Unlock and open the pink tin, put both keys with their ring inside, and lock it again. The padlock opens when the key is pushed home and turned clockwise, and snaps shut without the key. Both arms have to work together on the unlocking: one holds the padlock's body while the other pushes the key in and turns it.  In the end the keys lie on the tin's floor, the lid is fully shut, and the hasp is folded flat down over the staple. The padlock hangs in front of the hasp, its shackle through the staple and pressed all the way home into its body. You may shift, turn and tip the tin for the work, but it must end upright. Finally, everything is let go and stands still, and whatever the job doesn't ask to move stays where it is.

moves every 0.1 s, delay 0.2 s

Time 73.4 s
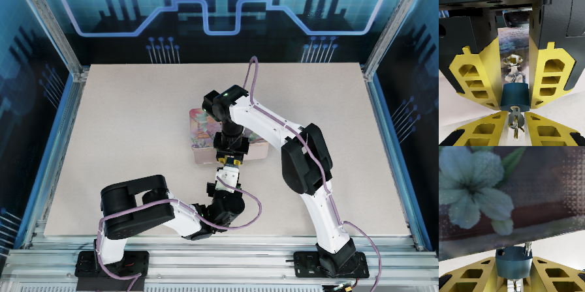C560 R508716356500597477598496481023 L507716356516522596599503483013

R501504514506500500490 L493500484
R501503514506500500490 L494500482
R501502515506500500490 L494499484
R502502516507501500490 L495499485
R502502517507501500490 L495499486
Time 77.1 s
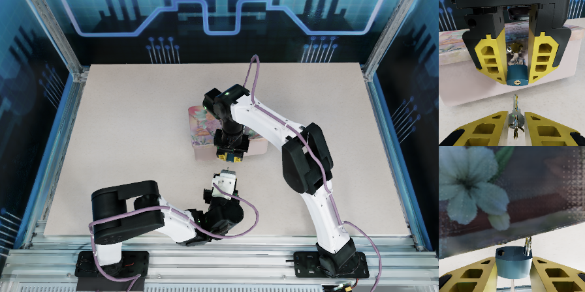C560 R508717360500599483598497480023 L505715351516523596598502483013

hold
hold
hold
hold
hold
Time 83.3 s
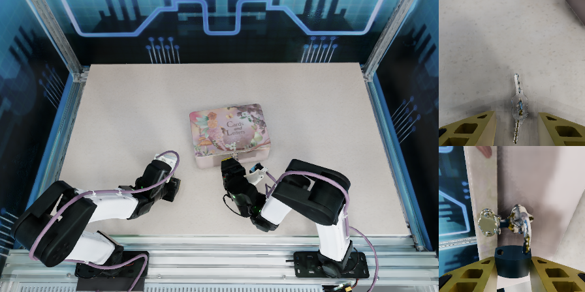C560 R501726362467532589512595471023 L459738356517577561596502471033

R500503500 L502492506504499499500
R500502499 L501492507503498499500
R500503499 L501492506503499499500
R500503499 L501493506503499499500
R500502499 L502493506503499499500
L502493506503499499500
L502493506503499499500
L501493506503499499500
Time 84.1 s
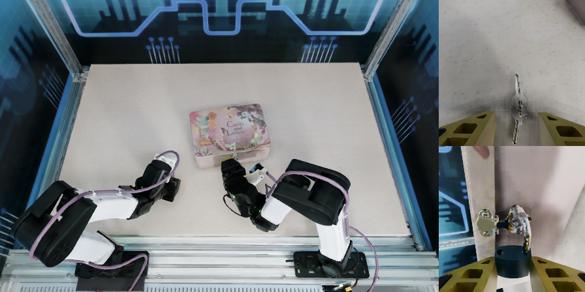C560 R501727362467533589513595470023 L459738356517577561596502471033

L501493506503499499500
R499498501 L501493506503499499500
R499498501 L502493506503499499500
R498498500 L503494505503499499500
R498498500 L503494505503500499500
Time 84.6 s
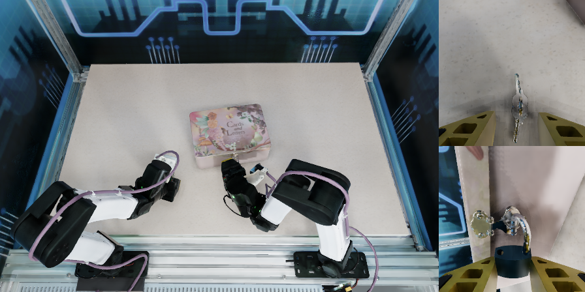C560 R501727362467534588514594470023 L459737356517577561596502471033

R498497500 L502495505
R499498501 L502495504
R499498501 L503496504
L503497503
R498498500 L502498502
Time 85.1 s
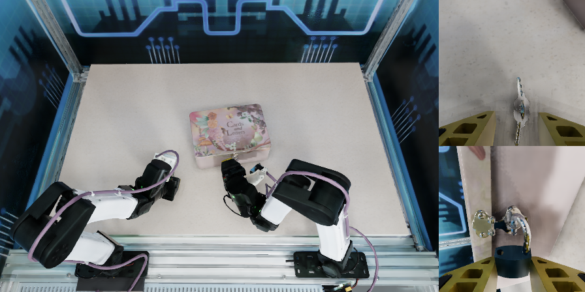C560 R501727362467533588514594470023 L459736356517576562596503471033

R498499500 L501499502
hold
hold
hold
hold
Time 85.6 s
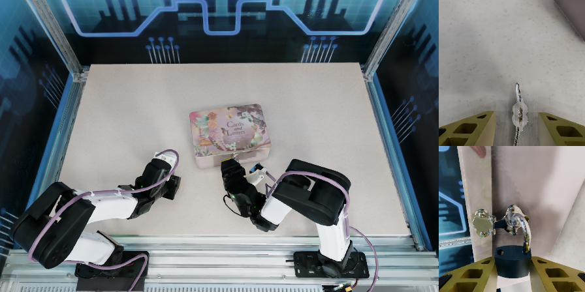C560 R501727362467533588514594470023 L460736357517575564596502471033

L500502499
L499502498
L499502498
R502499501 L499502498
R503499502 L500502498
R506499502 L500502498
R509498502 L499502499
R513498502 L499502499
R515498502 L499502499
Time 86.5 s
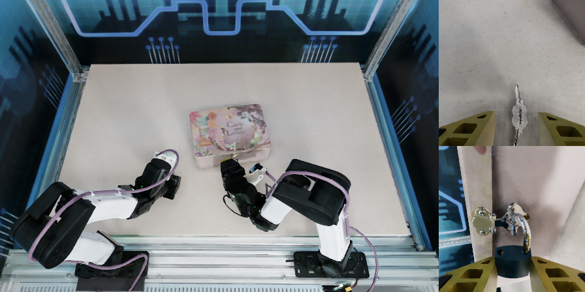C560 R500727362466533588514594470023 L460735357518575564596502471033

R515499500 L500502498
R514499500 L499502498
R515499499 L499502499
R514499499 L499502499
R511499499 L500502498
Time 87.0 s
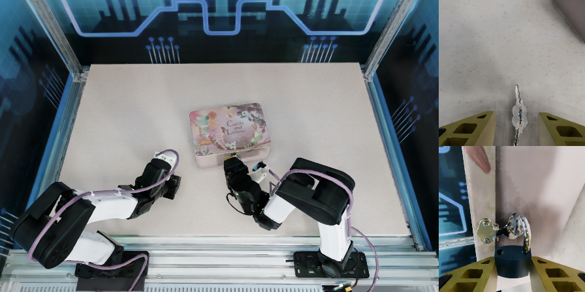C560 R503726363466533588514594470023 L460735357518575564596502471033

R508500498 L500502498
R507500498 L499501499
R507500498 L499502499
R508500498 L499502499
R506500499 L500502498
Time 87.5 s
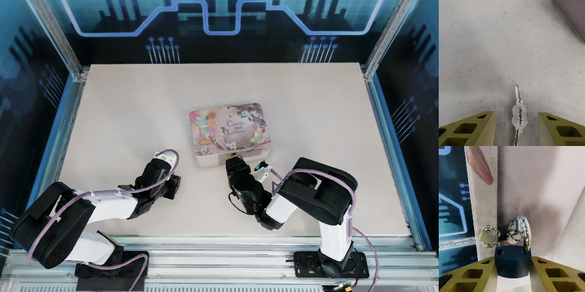C560 R505726363466533588514594470023 L460735357518575564596502471033

R504499500 L500501499
L500501499
L499501499
L499501499
L500501499
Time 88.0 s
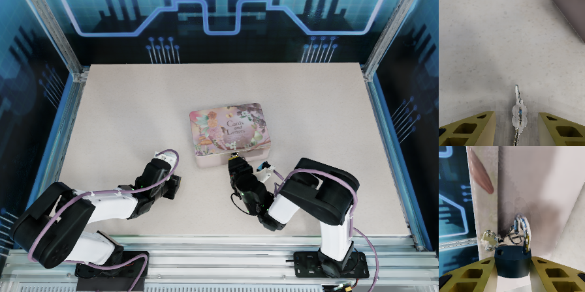C560 R506726363466533588514594470023 L460735357518575564596502471033

L500501499
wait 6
R516492491 L507485492500497501500
R532484482 L514469486500495501500
R548478488499500500490 L532466484503488503500
R555480499 L544468490508480503500
R558488506496499496490 L547484493510474505500
R556496504494496493490 L540494497513469506500
